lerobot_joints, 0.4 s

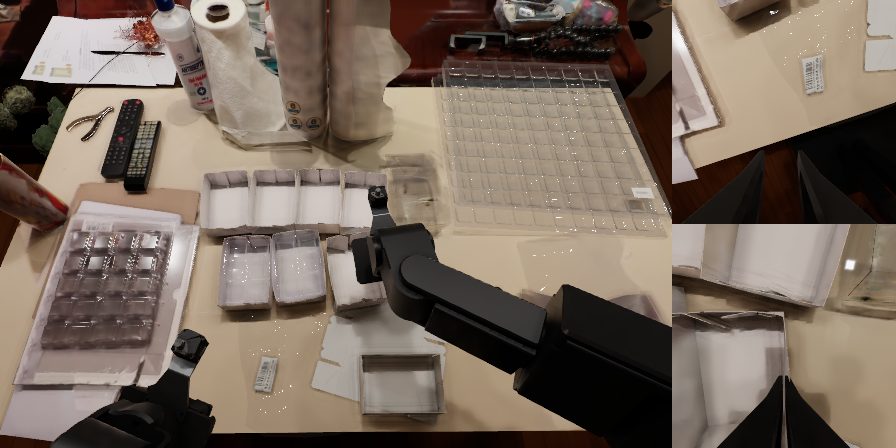R joints -59 6 81 -66 -69 -50 63, 538 -1 47, 25 4 -97, 16 -99 0, 2. L joints 48 -63 -78 131 67 47 -65, 315 250 123, 24 -9 -97, -34 -94 0, 26. Camera 319 79 635, 45 -1 -90, -1 -100 1
{"right_j1.pos": -59.1, "right_j2.pos": 6.2, "right_j3.pos": 80.6, "right_j4.pos": -66.4, "right_j5.pos": -68.8, "right_j6.pos": -49.9, "right_j7.pos": 63.5, "right_grip.pos": 2, "left_j1.pos": 48.1, "left_j2.pos": -63.0, "left_j3.pos": -77.7, "left_j4.pos": 130.6, "left_j5.pos": 67.3, "left_j6.pos": 47.4, "left_j7.pos": -64.9, "left_grip.pos": 26}

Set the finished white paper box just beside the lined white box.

{"right_j1.pos": -58.9, "right_j2.pos": 3.4, "right_j3.pos": 80.0, "right_j4.pos": -63.1, "right_j5.pos": -68.8, "right_j6.pos": -55.0, "right_j7.pos": 62.9, "right_grip.pos": 0, "left_j1.pos": 48.1, "left_j2.pos": -63.0, "left_j3.pos": -77.7, "left_j4.pos": 130.6, "left_j5.pos": 67.3, "left_j6.pos": 47.4, "left_j7.pos": -64.9, "left_grip.pos": 27}
